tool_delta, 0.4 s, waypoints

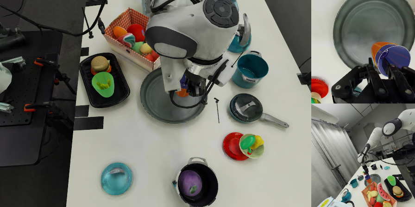R 110 585 364, -2 99 16, -12 -16 98, 28. Camera 692, 0 89 45, 100 0 0

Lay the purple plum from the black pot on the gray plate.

R502498489500500500499
